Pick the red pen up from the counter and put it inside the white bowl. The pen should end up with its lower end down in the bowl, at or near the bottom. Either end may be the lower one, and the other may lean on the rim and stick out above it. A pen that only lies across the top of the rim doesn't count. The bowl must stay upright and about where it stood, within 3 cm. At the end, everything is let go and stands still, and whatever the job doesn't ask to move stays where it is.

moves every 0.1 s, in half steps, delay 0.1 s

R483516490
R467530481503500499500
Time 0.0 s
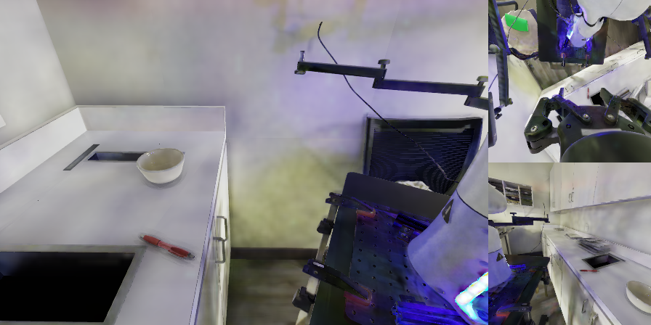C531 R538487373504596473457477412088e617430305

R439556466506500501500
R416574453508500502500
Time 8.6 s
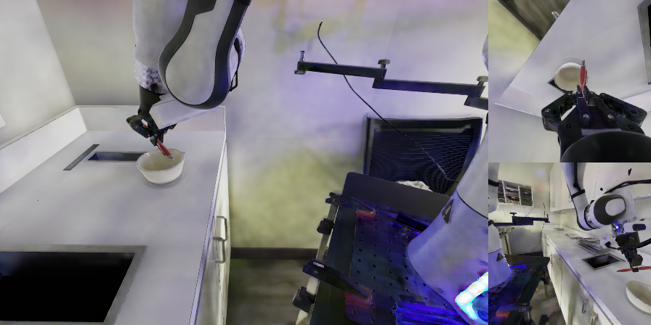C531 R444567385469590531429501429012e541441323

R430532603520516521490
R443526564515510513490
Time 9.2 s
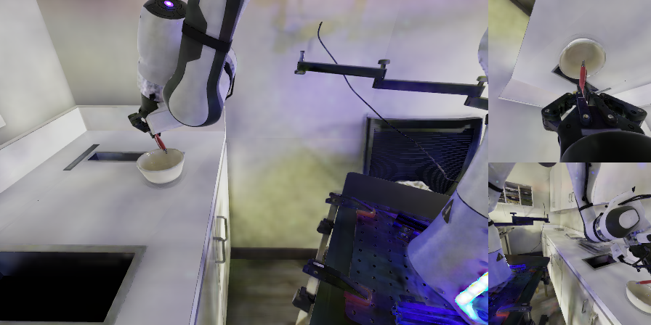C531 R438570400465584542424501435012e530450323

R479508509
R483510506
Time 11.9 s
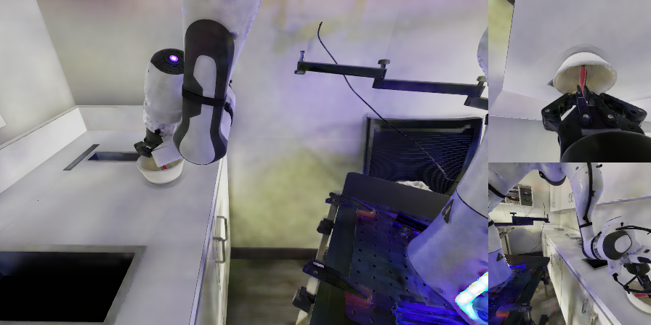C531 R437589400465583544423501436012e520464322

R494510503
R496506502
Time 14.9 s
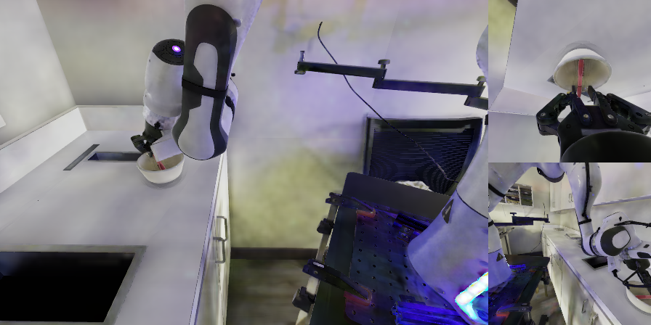C531 R437582398462581544424499435036e523459320

R535396467
R532406472497502494500
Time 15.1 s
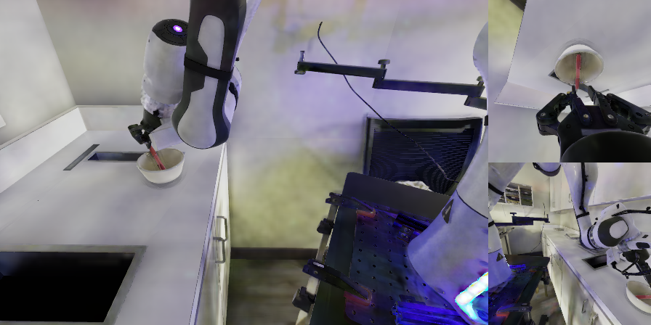C531 R438574396461581544424499435036e527453317

R525440480497502494500
R520470488497502494500
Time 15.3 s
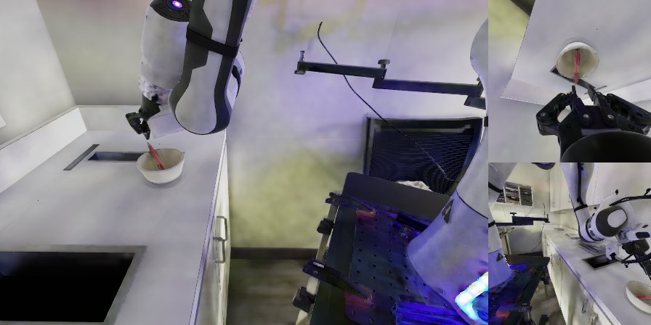C531 R440567394461581544424499435036e531448316

R515490494498502495500
R510500499498502495500
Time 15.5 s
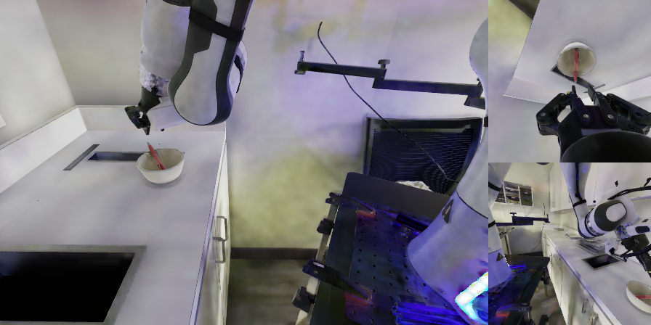C531 R441564393461581543424498435036e534445315

R506502501
hold
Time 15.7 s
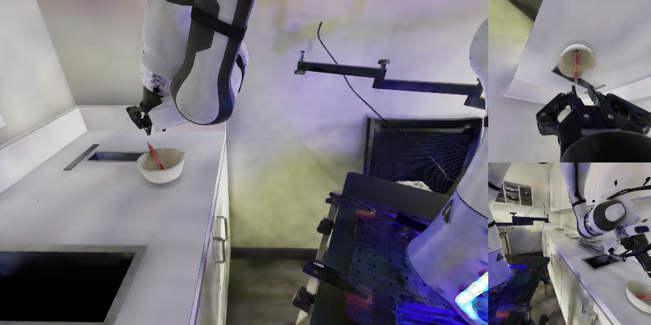C531 R442564393462582543424498435036e535445316

hold
R497496501
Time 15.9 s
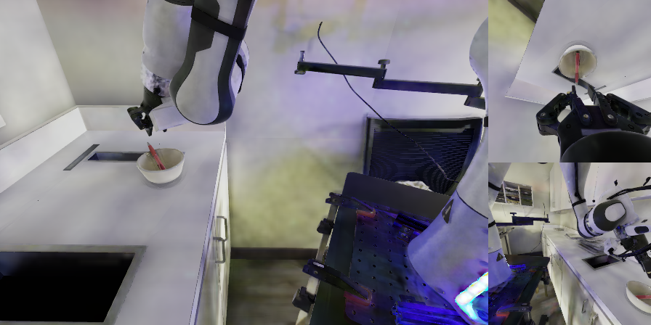C531 R442565393463582543424499436036e535445316

R496494502
R495496504
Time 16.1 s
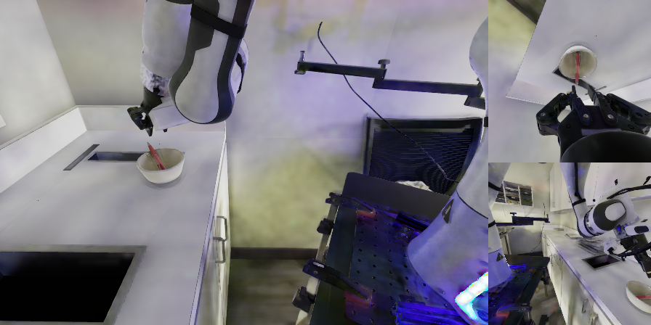C531 R442565393463583543423499436036e535445315

R495498504
R495500504
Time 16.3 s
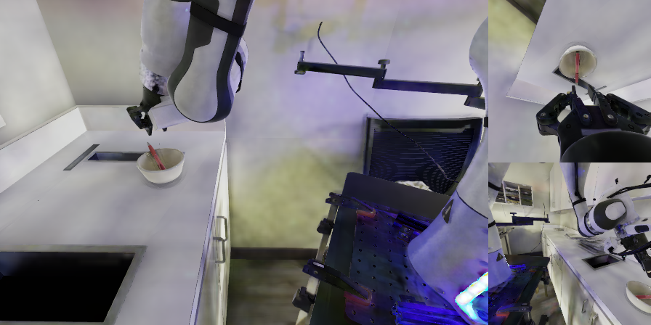C531 R442564393463583543423499436036e535444315

R496500502
hold
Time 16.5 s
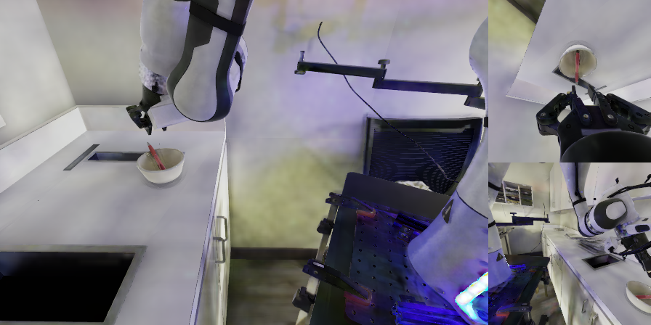C531 R442564393463583543423499436036e535444315

hold
hold
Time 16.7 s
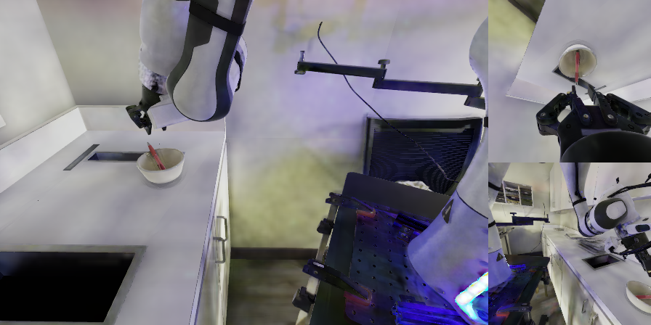C531 R442564393463583543423499436036e535444315

hold
hold
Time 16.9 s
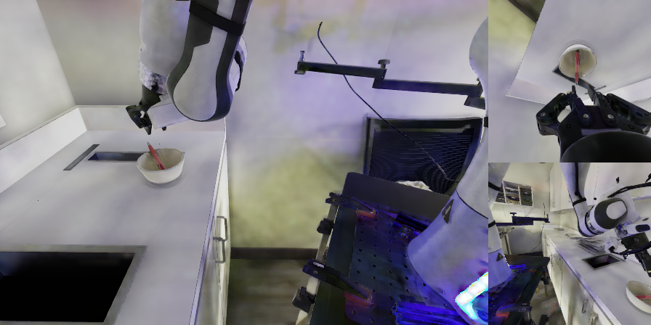C531 R442564393463583543424499436036e535444315

hold
hold
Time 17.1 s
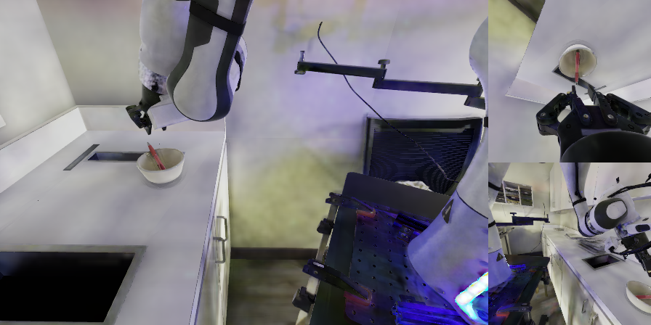C531 R442564393463583543424499436036e535444315

hold
hold
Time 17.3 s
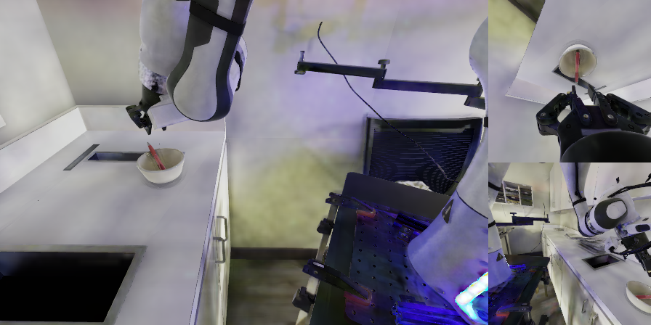C531 R442564393463583543424499436036e535444315

hold
hold
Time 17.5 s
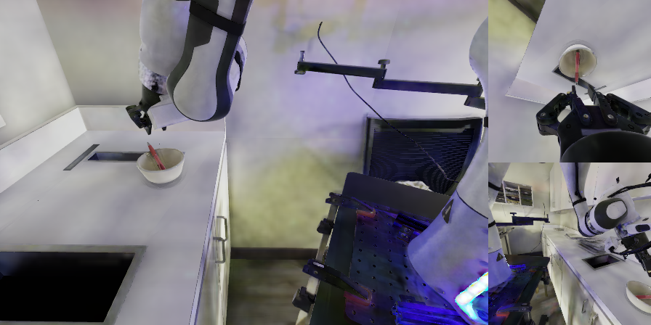C531 R442564393463583543424500436036e535444315

hold
hold
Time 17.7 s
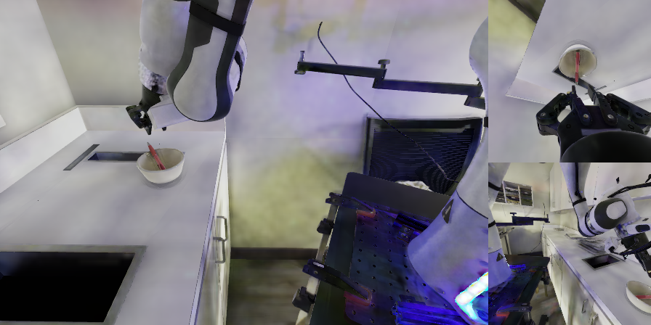C531 R442564393463583543424500436036e535444315

hold
